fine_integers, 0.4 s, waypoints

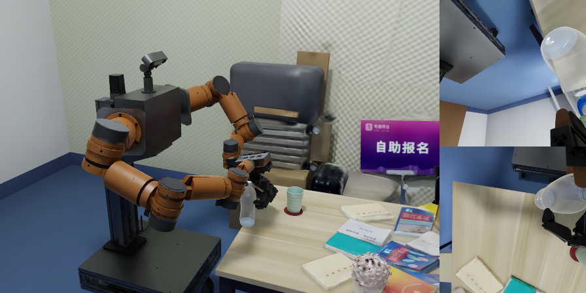R 564 -64 205, 0 0 -100, -54 -84 0, 19, tips -94 -81 142, -94 -109 142, -59 -112 139, -37 -90 43, -19 -109 34. L 556 -70 126, -38 -80 -47, 87 -13 -48, 47, tips -91 64 156, -116 136 141, -88 151 139, -36 90 43, -18 109 35. Base. Head 0 49. Camera 1012 -1560 947, -35 87 -34, 93 37 0
56421,-6425,20520,30129,-8812,59,1893,-9441,-8059,14188,-9370,-10920,14199,-5902,-11191,13870,-3711,-9036,4317,-1918,-10917,3441,55615,-6998,12590,16309,18572,-14336,4731,-9144,6425,15646,-11563,13606,14132,-8840,15066,13899,-3639,9015,4333,-1846,10920,3491,0,0,0,3,8494

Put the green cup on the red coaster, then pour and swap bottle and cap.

56477,-6344,22734,30460,-7490,-17,1784,-9477,-8065,14185,-9367,-10923,14215,-5911,-11201,13866,-3777,-9080,4207,-1942,-10931,3393,55606,-7008,12632,16278,18664,-14205,4431,-9170,6443,15636,-11572,13621,14144,-8837,15093,13978,-3711,9066,4215,-1878,10946,3446,6,0,40,-1,8489
